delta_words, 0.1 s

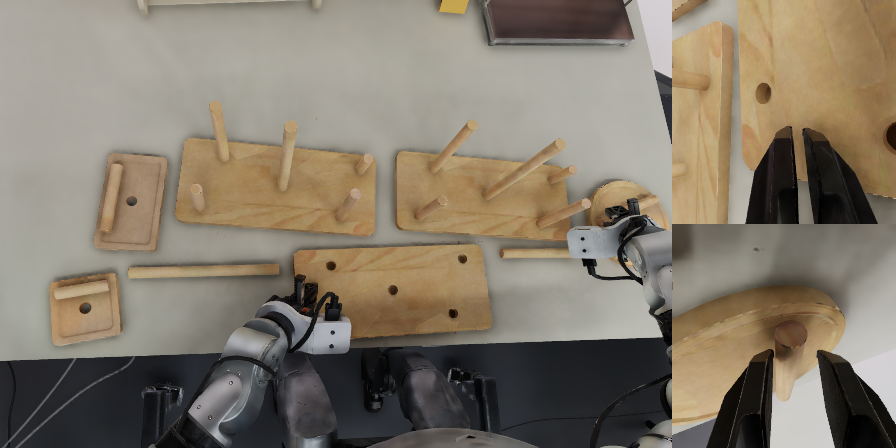R 586 671 218, 34 77 54, -35 -43 83, 23. L 76 678 84, 47 70 54, 3 60 -80, 4. Camera 704, 15 95 26, 99 -16 0

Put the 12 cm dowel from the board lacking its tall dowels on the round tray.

R left 3 up 4 near 1 tipnear 1 ccw 1 close 1 L right 1 up 6 away 1 tipaway 0 open 15
